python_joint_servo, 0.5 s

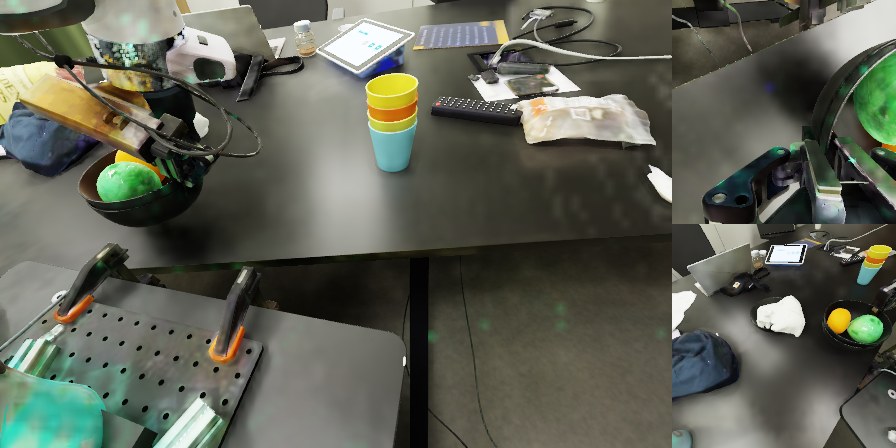R joints 2 3 10 -163 58 162 -38, 329 72 87, 1 28 -96, 11 95 27, 10. Camera 47 -296 361, 64 31 -71, 31 -94 -14
arm.servo_j([0.028, 0.055, 0.181, -2.838, 1.017, 2.826, -0.660])
arm.gripper.move(0.010)

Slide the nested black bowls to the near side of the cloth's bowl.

arm.servo_j([0.027, 0.173, 0.201, -2.775, 1.154, 2.899, -0.804])
arm.gripper.move(0.002)
